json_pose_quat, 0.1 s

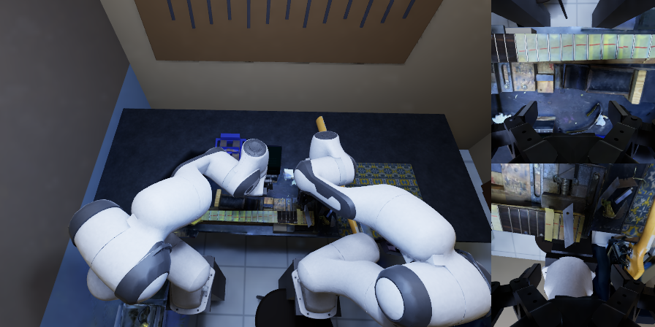R 222 -235 212, -38 -7 -92, 15 -99 1, 85. L 288 7 209, 2 0 -100, 1 100 0, 85. Camera -149 13 1213, 49 2 -87, 3 -100 -1
{"right": {"position": [0.222, -0.235, 0.212], "rotation": [0.021, 0.978, 0.072, -0.195], "gripper": 0.085}, "left": {"position": [0.288, 0.007, 0.209], "rotation": [0.011, 0.005, 1.000, 0.001], "gripper": 0.085}}

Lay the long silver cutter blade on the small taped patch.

{"right": {"position": [0.225, -0.232, 0.211], "rotation": [0.017, 0.975, 0.076, -0.207]}}
